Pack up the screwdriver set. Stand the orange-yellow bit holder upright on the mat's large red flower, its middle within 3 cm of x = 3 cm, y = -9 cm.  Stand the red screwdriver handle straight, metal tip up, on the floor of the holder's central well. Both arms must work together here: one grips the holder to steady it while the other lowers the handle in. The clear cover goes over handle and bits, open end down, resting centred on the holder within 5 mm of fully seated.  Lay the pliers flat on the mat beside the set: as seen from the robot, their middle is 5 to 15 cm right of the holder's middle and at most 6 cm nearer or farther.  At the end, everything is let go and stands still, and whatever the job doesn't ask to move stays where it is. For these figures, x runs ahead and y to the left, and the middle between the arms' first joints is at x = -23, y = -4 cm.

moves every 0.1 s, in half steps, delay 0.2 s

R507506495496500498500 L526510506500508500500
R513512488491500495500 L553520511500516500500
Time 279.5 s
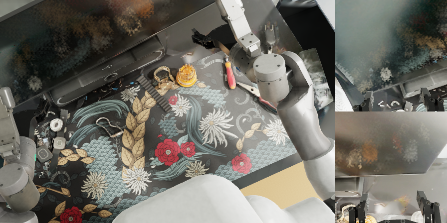C576 R523735361462559571587496550073e594724254 L420738314482558580597497525073e441727188

R516514486489500495500 L563528512500520500500
R515510488491502495500 L563528512499520502500e469486491
R517510488491502495500 L563530512499520502500e466486496
R515510488490500497500e533484515 L563526514499520502500
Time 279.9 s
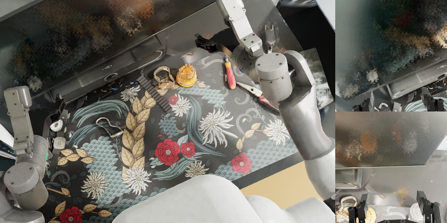C576 R525738359463563568587497550073e594724254 L428740316489557582599496516073e439726187

R520510488491500495500 L563526514500520500500
R522512489492502494500 L564524515500520500500
R518514487490502493500 L563526514499520502500
R518514487490500493500e538474522 L563524514502520501500
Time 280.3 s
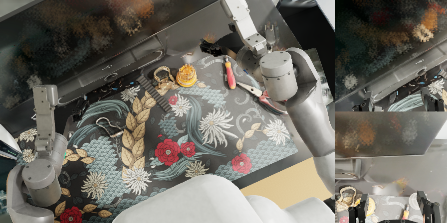C576 R529740356465570563587499549073e600722256 L443746319502557582600497500073e434724188

R519512489492500494500 L563526514502520501500
R519514489492500494500 L563528514499520502500
R518516487490500493500e530476515 L563526514499520502500
R521516486490500493500 L563524514500520500500
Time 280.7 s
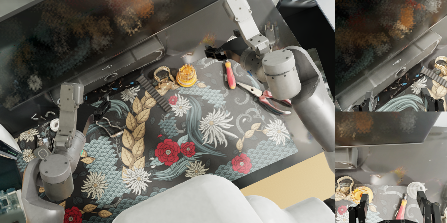C576 R532743353468574559587499549073e605718260 L454751322512556582599497487073e432724190

R519512489492500494500 L564524515500520500500
R520514488491502495500 L562524516502520501500
R520516488489502495500 L564522515502520501500
R520516488489502495500e525474517 L563524514499518502500
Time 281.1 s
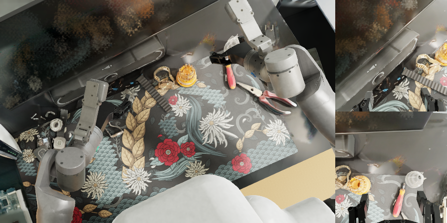C576 R535746350471580552587499549073e610714262 L469757325525556579596498471073e431724197

R519512489492500494500e527472518 L564524515500520500500
R519512489492500494500 L563524517502520501500
R518514487490500493500 L560524515501520503500
R518514487489502495500e526468520 L563524514500520500500
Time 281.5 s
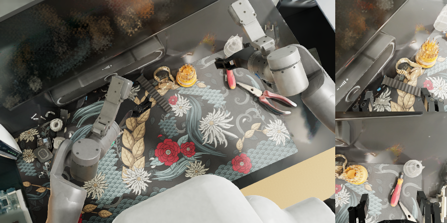C576 R539749347475585546587500549073e615709265 L482762328536556575591499458073e431724203

R511506496e533458523 L536514509500510500500
R514506498498500495500 L531512509500510500500
R511508492496500495500 L537514510502512501500
R512510490493500496500e525460522 L537514510502512501500
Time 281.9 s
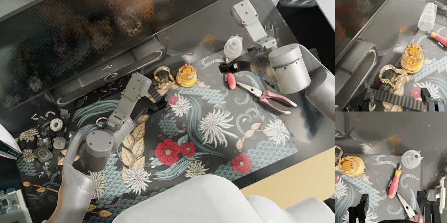C576 R542751345478588542588500548073e619704268 L492765330544556570585499448073e432725210

R509506496e529452526 L522510505499508502500
R511504501 L518506505499506502500
R505506496496500498500 L521508504500506500500
R505506494e516462522 L521508504
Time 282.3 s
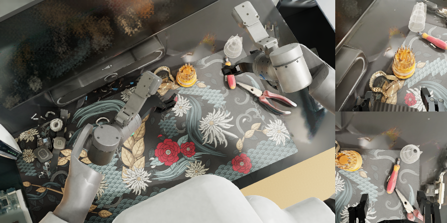C576 R543752343479590539588500548073e623698272 L498768331548556567582500442073e433725214

R505502498e520452526 L516506504500504500500
R509502500497500496500 L515504505500506500500
R504502497 L513506505
R504502500e508474515 L512506504502504501500
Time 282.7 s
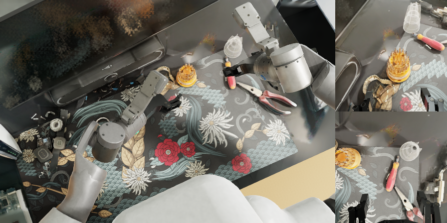C576 R544753343480590538588500548073e625692274 L501769332550556566580499440073e435725216

R504504497498500499500e510468516 L514506503502506501500
R504502497 L508502502
hold
hold
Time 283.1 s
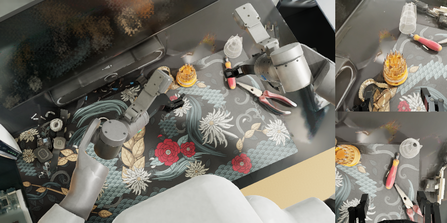C576 R545754342481591536588500548073e626688276 L504770333552556564578500437073e435725218

hold
L518516518500492500494
L534532535500486500494
L542538532498490499500
L530536529498494499500
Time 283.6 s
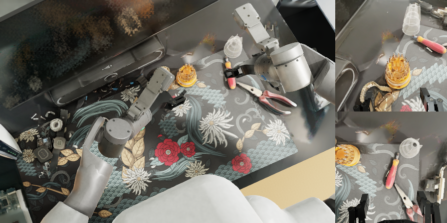C576 R545754342481591536588500548073e627688277 L505771335550556566579501439071e437725219

L520526526500494500500
L511514514
L510512512
L510514516
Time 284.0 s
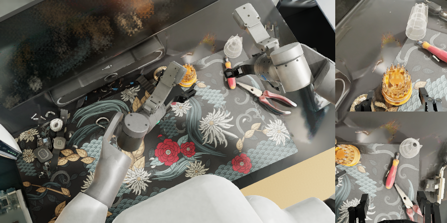C576 R545754342481591536588500548073e627688277 L512778341547556569583500444067e446727225

L510512516
L508510511e501492521
L506508510e497492519
L504508511
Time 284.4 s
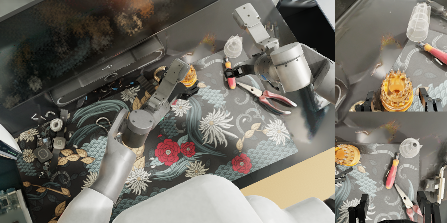C576 R545754342481591535588500548073e627688277 L514780344546556569583500444067e449727227

L506508510
L508508511
L505506507
hold
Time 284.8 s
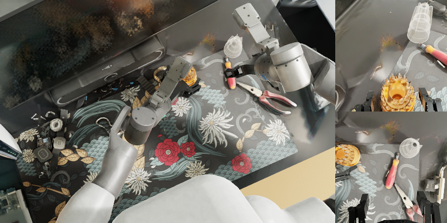C576 R545754342481591535588500548073e627688277 L515782346546556569583500444067e449726230

hold
hold
hold
R500500500500500500460 L500500500500500500460
R500500500500500500460 L500500500500500500460
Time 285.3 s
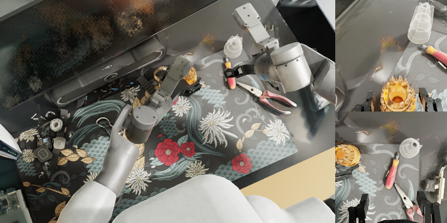C576 R545754342481591535588500548073e627688277 L515782346546556569583500444067e450725231

R500500500500500500468 L500500500500500500460
R500500500500500500487 L500500500500500500460
L500500500500500500460
L500500500500500500460
